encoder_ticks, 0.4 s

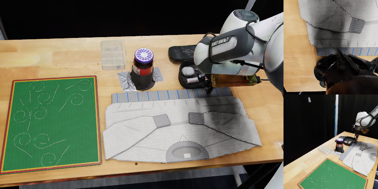R joints -32 34 19 -113 -15 146 -8, 594 -131 32, 0 3 -100, -6 100 3, 1. Camera -8 214 856, 57 -10 -81, -6 -100 8
1689,2437,2265,760,1880,3713,1959,1

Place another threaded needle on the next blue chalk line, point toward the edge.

1708,2451,2246,771,1856,3719,1976,0
